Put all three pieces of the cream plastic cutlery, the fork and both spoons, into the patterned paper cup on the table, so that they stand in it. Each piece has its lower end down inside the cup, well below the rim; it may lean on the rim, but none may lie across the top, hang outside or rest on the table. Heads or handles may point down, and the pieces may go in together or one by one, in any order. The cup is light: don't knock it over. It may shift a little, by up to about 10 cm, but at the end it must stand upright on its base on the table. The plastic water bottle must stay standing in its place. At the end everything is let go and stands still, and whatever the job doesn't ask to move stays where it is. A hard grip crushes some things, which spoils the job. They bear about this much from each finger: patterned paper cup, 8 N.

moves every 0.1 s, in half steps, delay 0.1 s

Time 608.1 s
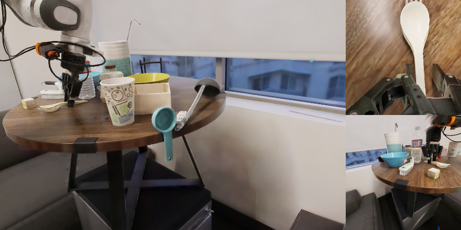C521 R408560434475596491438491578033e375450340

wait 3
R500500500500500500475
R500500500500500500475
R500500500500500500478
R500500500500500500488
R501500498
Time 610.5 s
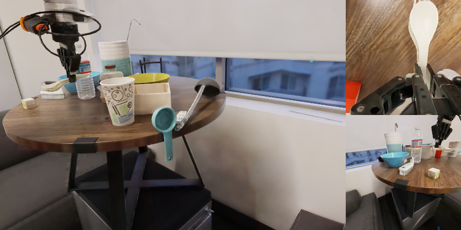C521 R420535428495599515432486572010e360449319

R583416425535492455500
R587420427535492455500
R591424428534494457500
R593428429534494457500
R588438431534494459500
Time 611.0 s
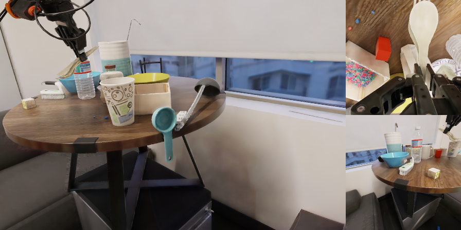C521 R437518418519590539426487566010e348454302

R582448435530492462500
R565462447522494467500
R563468452522494467500
R565468455525494466500
R554476462521494471500
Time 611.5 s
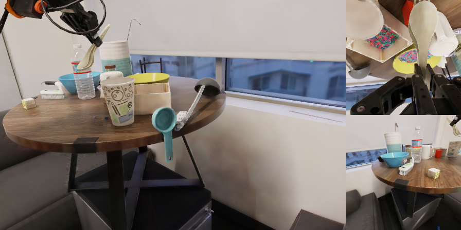C521 R452509409535575555422491562010e344458292

R549482462522492474500
R545484469521492476500
R542486472521492478500
R531490479517492483500
R522494485513492488500
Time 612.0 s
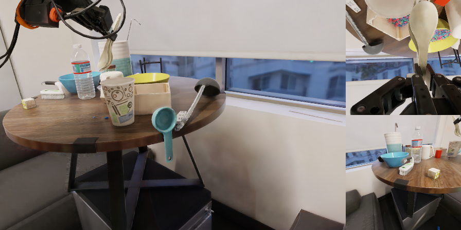C521 R463506402544562565420496559010e347461286

R517494487510494491500
R516496491507494492500
R513496492506496494500
R511496493506496496500
R511498493506496496500
